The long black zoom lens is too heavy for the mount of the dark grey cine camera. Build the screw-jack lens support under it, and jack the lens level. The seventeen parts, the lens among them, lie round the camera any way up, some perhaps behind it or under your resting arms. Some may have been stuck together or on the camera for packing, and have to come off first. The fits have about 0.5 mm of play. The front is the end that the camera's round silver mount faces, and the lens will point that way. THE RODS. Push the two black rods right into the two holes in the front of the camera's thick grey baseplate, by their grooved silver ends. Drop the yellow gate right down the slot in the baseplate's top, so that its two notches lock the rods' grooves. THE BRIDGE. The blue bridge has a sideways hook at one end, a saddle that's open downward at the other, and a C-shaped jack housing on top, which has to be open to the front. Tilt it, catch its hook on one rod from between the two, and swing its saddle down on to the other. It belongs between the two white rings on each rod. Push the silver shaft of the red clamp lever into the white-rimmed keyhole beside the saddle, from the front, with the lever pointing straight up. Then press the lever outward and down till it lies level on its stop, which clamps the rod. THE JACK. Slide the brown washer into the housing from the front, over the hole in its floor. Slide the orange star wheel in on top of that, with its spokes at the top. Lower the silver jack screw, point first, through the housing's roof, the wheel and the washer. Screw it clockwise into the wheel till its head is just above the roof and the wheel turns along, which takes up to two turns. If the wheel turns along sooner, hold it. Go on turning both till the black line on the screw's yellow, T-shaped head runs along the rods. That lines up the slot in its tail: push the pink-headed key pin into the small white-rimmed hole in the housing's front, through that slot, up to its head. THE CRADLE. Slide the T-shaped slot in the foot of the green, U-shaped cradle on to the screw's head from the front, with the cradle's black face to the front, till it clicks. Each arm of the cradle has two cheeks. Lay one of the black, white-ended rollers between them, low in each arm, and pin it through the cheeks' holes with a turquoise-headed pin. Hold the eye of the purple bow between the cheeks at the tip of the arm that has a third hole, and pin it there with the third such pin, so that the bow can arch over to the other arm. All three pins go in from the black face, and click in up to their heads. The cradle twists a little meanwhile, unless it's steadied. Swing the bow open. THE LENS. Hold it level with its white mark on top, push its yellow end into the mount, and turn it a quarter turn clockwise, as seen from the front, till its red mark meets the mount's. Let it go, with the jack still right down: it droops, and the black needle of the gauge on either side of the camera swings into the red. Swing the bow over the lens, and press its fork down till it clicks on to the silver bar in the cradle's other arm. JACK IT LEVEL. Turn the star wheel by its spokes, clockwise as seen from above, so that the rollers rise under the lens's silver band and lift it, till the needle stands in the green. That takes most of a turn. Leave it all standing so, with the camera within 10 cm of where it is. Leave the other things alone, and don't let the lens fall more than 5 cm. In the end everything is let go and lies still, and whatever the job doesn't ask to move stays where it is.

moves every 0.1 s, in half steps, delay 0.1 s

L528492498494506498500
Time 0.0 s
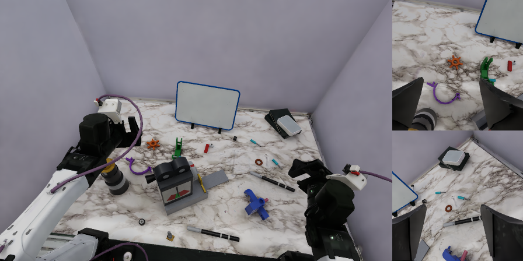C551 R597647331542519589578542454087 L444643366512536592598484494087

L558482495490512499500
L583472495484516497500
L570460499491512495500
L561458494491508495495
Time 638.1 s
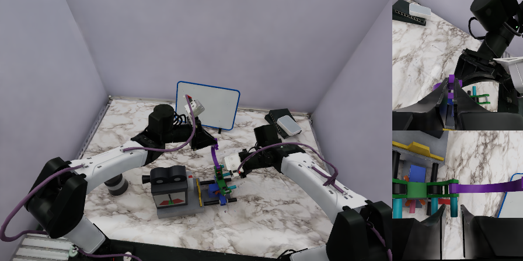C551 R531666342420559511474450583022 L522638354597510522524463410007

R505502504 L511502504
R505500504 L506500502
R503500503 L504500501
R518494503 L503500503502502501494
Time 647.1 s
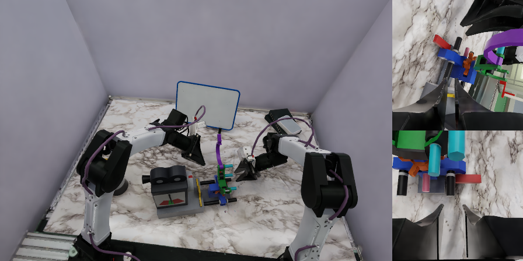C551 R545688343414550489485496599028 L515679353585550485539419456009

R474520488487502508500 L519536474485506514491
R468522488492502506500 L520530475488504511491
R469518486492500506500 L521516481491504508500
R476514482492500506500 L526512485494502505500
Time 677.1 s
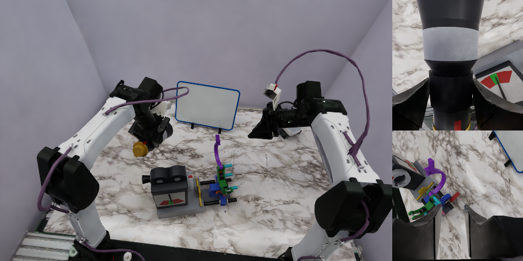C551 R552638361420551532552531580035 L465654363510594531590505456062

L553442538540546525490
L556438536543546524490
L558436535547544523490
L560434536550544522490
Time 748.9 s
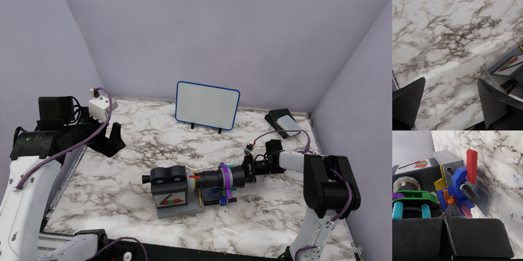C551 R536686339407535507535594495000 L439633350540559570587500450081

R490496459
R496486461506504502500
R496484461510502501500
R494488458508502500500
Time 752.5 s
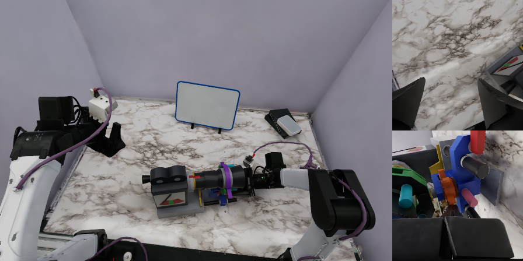C551 R535686325406534509534594495000 L439633350540559570587500450081

R493496481
R497494491
R497494497
R498496499
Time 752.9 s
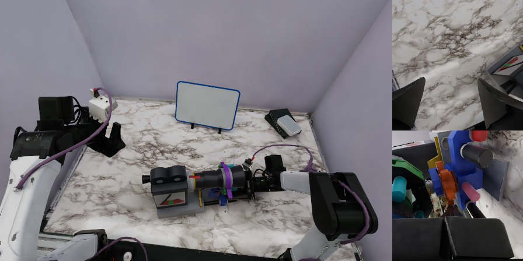C551 R534686323406534508534594494000 L439633350540559570587500450081

R498496499
R499496497
R498496499
hold
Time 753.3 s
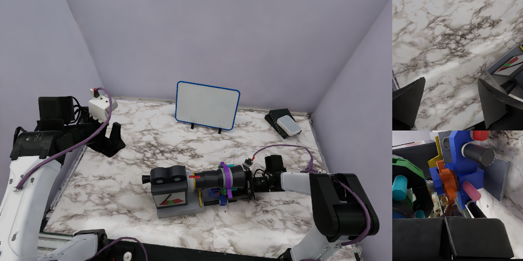C551 R534685322406534509533594495000 L439633350540559570587500450081

hold
hold
hold
R521502500
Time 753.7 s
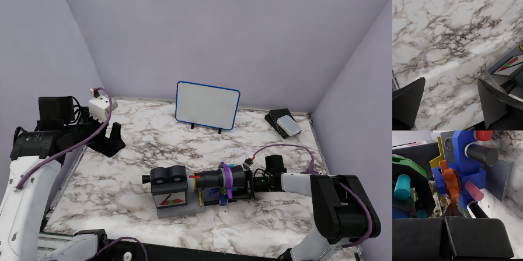C551 R534685323406534509533594495000 L439633350540559570587500450081

R541502502
R545502531
R540498565
R524500583
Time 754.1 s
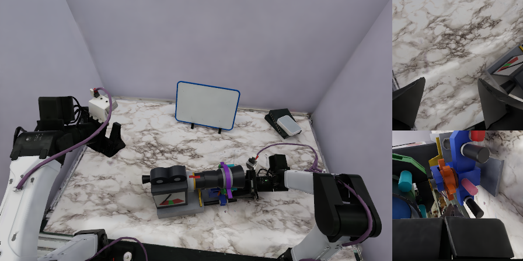C551 R539685327407535511535594497000 L439633350540559570587500450081

R515500584493496502500
R511500558492498504500
R494500538491498503500
R481502521491498503500
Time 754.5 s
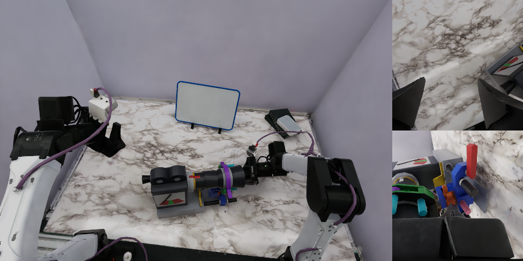C551 R540685339407535510535594500000 L439633350540559570587500450081

R470502507491500503500
R466502500492500504500
R476504484495500503500
R487504467495502503500
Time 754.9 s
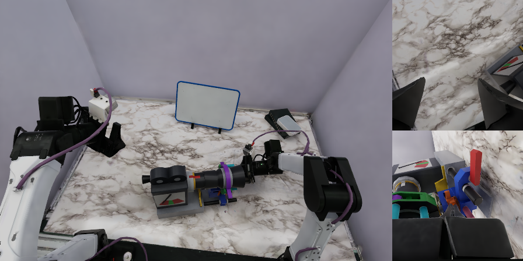C551 R536685338406535508534594496000 L439633350540559570587500450081

R496498461
R498492460
R497490461
R495494455
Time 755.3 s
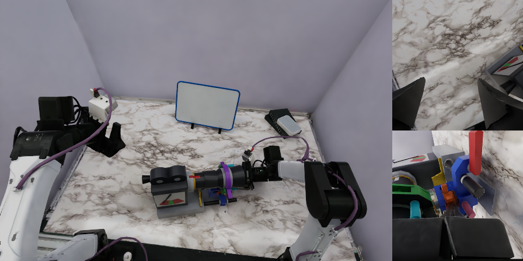C551 R535685332407534510534594498000 L439633350540559570587500450081

R494498446493500502500
R493500441491500501500
R493502450489498501500
R493502462491498501500
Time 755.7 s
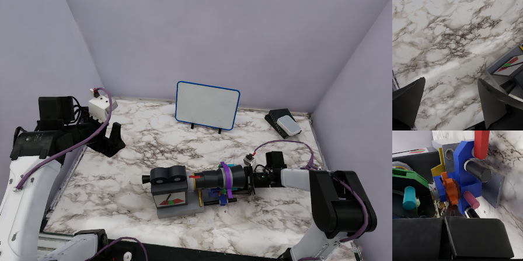C551 R535685325407534511534594498000 L439633350540559570587500450081

R498502479493498502500
R508500488
R525496500
R542496507
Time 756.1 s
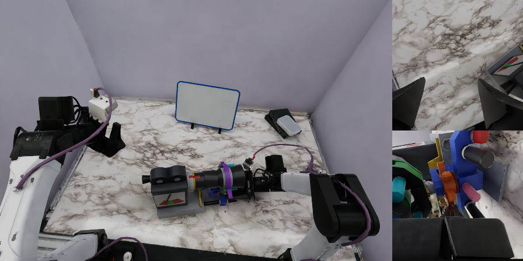C551 R535686322407534509534594496000 L439633350540559570587500450081

R541494538
R533494569
R514498555494496505500
R509498557494498505500
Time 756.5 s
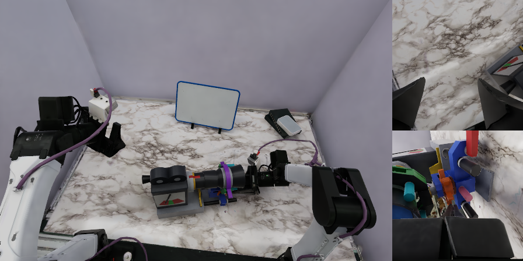C551 R540685332407536511536593498000 L439633350540559570587500450081

R508496561492498506500
R507496552492498506500
R490498539494498505500
R471498512492500506500
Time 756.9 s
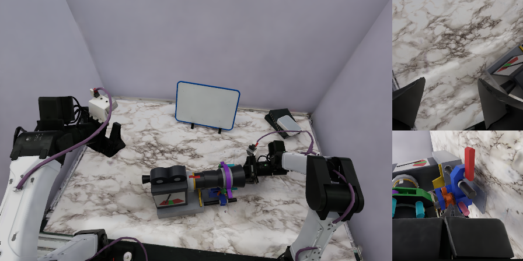C551 R540685340407536510536593499000 L439633350540559570587500450081

R467498492490500505500
R469500480492500504500
R481498467494502505500
R492490466
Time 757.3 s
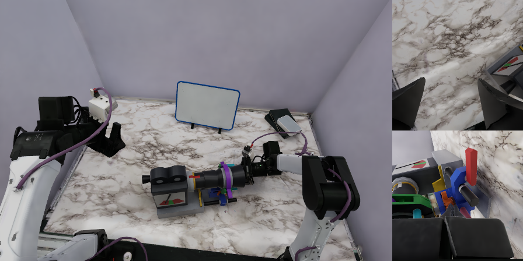C551 R536687336407535508535594494000 L439633350540559570587500450081

R495488463
R495488463
R496492461
R494496458
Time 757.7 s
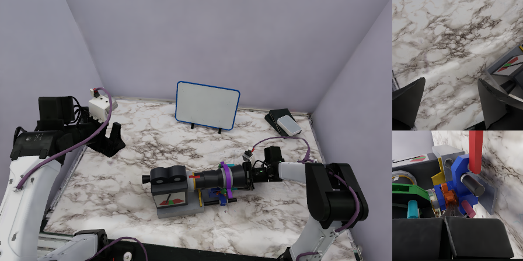C551 R535685332407534511534594498000 L439633350540559570587500450081

R494498458493498502500
R494498465491498501500
R493500468491496501500
R494500467491496501500
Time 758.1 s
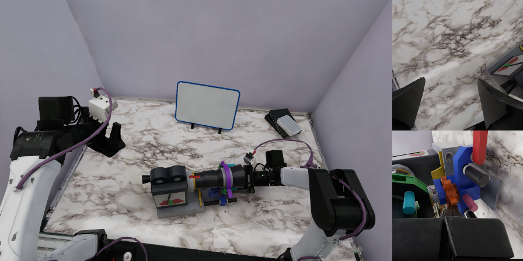C551 R535685329407534512534594499000 L439633350540559570587500450081

R492500464489496501500
R493502462489498501500
R493502462491498501500
R494502471491498501500
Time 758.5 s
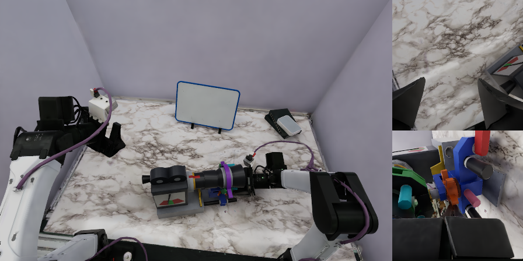C551 R535685325407534511534594497000 L439633350540559570587500450081

R495500482493498502500
R499498496
R499496497
R499496497
R501496498
R501496498
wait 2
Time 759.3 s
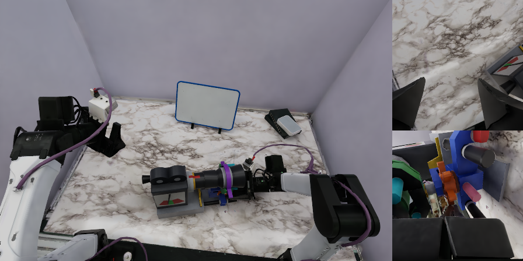C551 R534685323407535509534594495000 L439633350540559570587500450081

hold
hold
hold
hold
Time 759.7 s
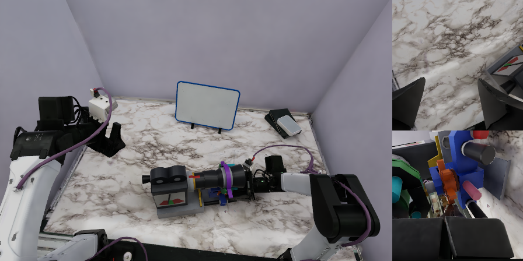C551 R534685322406534509534594494000 L439633350540559570587500450081

R501498504
R501500504
R501500504
R521500507
R542498507
R542500534
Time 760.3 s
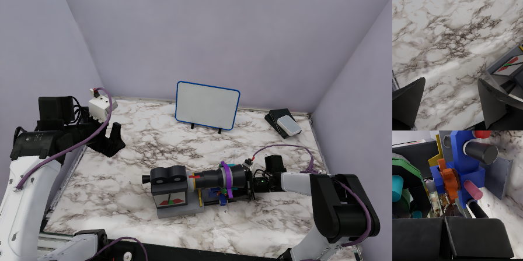C551 R535684323406534509534594497000 L439633350540559570587500450081

R535506555
R515512538492498500500
R507512544491498501500
R507508550491498501500
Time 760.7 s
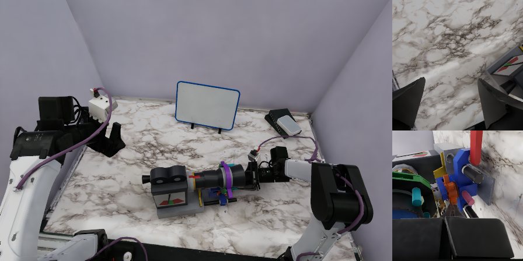C551 R540683333406534511534594499000 L439633350540559570587500450081

R506510548491500501500
R489510536492500500500
R471512514491500501500
R466512496489500501500
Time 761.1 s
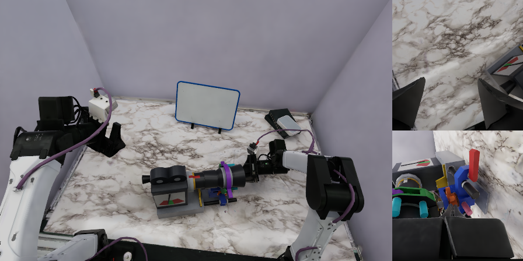C551 R540683340406534510534594498000 L439633350540559570587500450081

R463514484492500500500
R475516467492502500500
R485514453492504500500
R492504451
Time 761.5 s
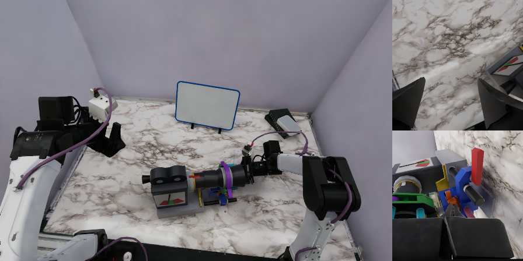C551 R536685336406533507533594495000 L439633350540559570587500450081

R494500452
R494500467
R494504465
R494510458492500498500
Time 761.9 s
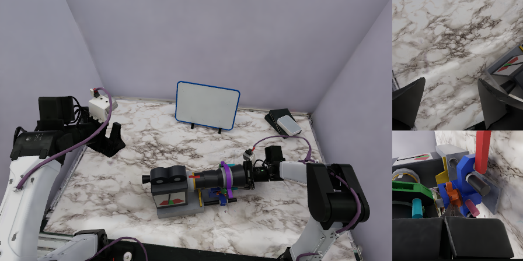C551 R535684333406532510532595499000 L439633350540559570587500450081

R492512451490500497500
R493512456489500496500
R493512456486500498500
R492514458486500498500
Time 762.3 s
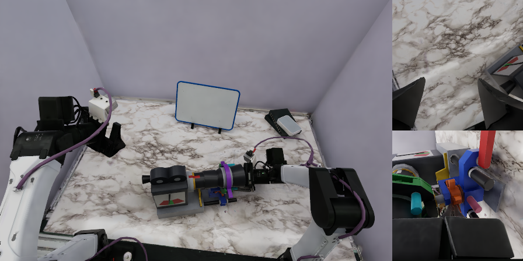C551 R535683330406532511532595501000 L439633350540559570587500450081

R492516453486500498500
R492516451486500498500
R492514453486500498500
R492514460487498496500
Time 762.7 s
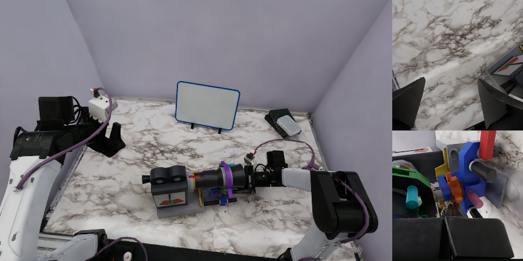C551 R535683327406532511532595500000 L439633350540559570587500450081

R491514468489498496500
R493512477490500497500
R494512479490500497500
R494512479490500497500
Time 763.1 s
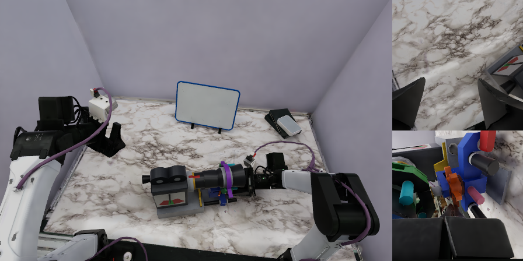C551 R535683325406532510532595498000 L439633350540559570587500450081

R495512482493500496500
R495510484495500496500
R497508491
R500506500
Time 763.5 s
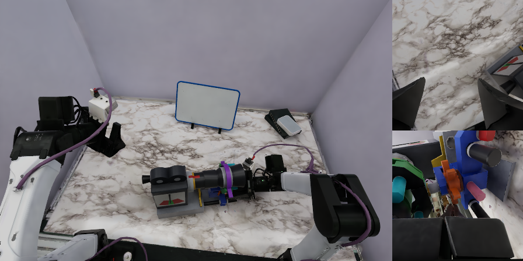C551 R533684321406532507532595495000 L439633350540559570587500450081

R505504510
R505502510
R506502508
R505500506
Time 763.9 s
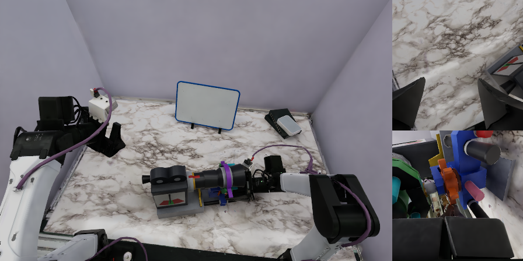C551 R533685322406534508533594495000 L439633350540559570587500450081

R503500503
hold
R520502498500502500500
R538504493500504500500
R541514477500514500500
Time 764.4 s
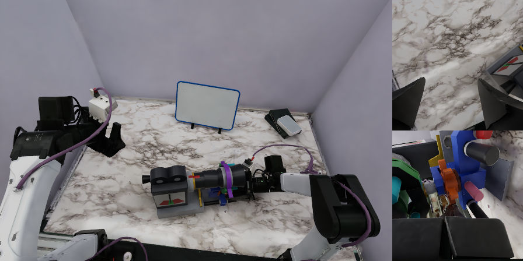C551 R535685322407534510534594496000 L439633350540559570587500450081

R533520460497520501500
R518530449497522501500
R508534461499522502500
R505526489504516501500
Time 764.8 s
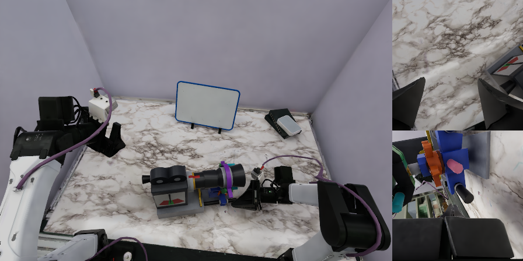C551 R540689314408535519533594490000 L439633350540559570587500450081

R503524509504510501500
R502522521506506502500
R501522517
R500520515
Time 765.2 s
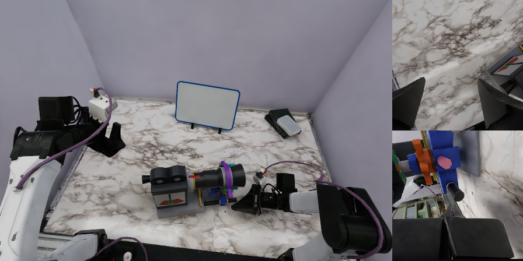C551 R540692315409534524533594492000 L439633350540559570587500450081

R498514514
R498510512
R498508512
R500506515
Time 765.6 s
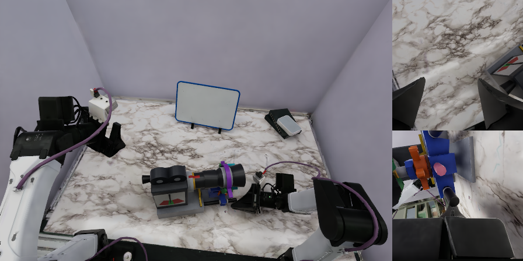C551 R540693317409533525532594491000 L439633350540559570587500450081

R501506517498502499500
R502506521501502498500
R503504524503502497500
R502504526505502497500
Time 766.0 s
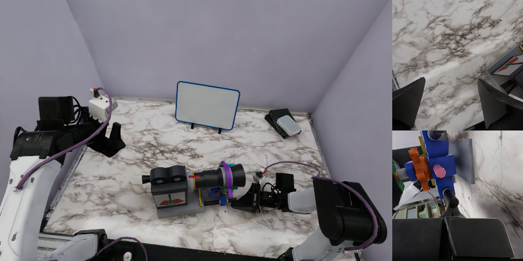C551 R540693317409534525532594491000 L439633350540559570587500450081

R502504526506502495500
R502504526505502497500
R503504524505502497500
R505504525505502497500
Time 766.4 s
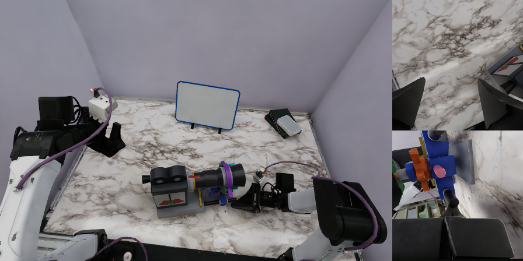C551 R540693317409534525532594491000 L439633350540559570587500450081

R503504524505502497500
R503504524508500496500
R503504524508500496500
R503504524508502496500
R503504524508502496500
R507502504505500497500
R512498487501500498500
R531486474500500500517
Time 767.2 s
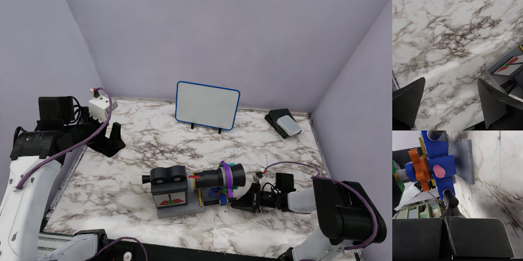C551 R540693317409534525532594491000 L439633350540559570587500450081

R544474466497498501517
R540472464495498503515
R551456457494494506525
R561442446491492510523
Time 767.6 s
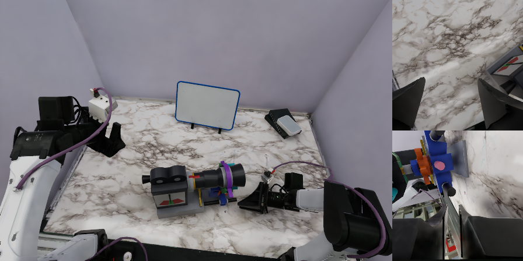C551 R548692317412537529536593492022 L439633350540559570587500450081

R547444452490492512517
R521456454491492514500
R492470451487490515500
R482480459485492514500
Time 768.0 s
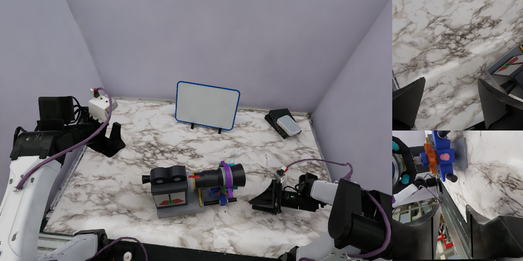C551 R557687314412537529537593494039 L439633350540559570587500450081

R486484472488496513500
R488486479489498513500
R488488484490498512500
R490488486490500512500
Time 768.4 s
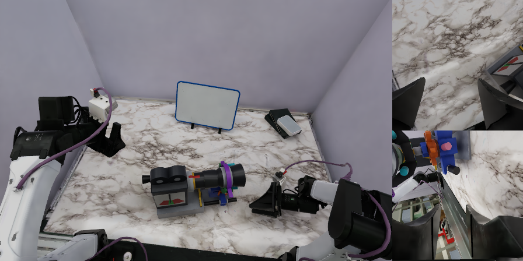C551 R556686312411537526536593493039 L439633350540559570587500450082

R492488491493500510500
R495490496495500509500
R496492499496500505500
R499496502
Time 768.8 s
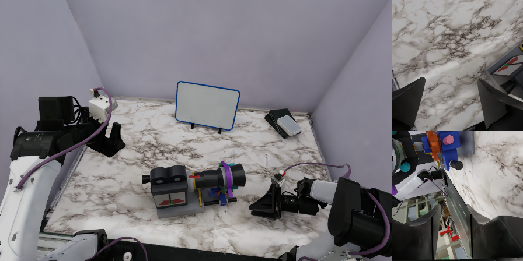C551 R555685310409534525532594489039 L439633350540559570587500450082

R500496506
R502498507
R501500504
hold
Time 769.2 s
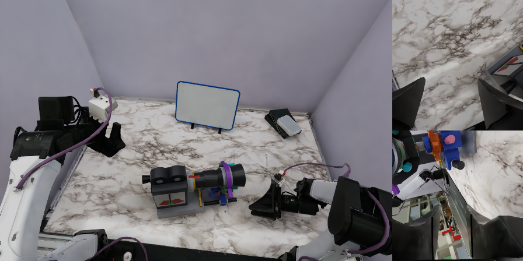C551 R555684311409533525532594490039 L439633350540559570587500450082

hold
hold
hold
hold
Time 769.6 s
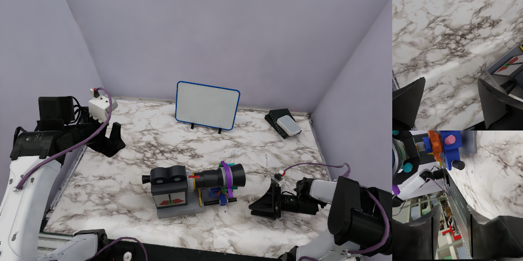C551 R555684311409533525531594489039 L439633350540559570587500450082

R497454501492496493486
R491408501483492488486
R487372500472490483476
R485364489460492479486
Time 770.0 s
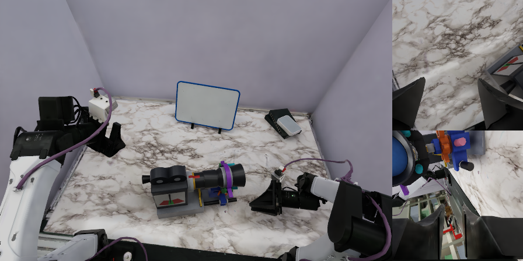C551 R554674314410537523536593492023 L439633350540559570587500450082

R482386476444496478478
R483408467434498475487
R482432469432500470493
R486446471435500467500
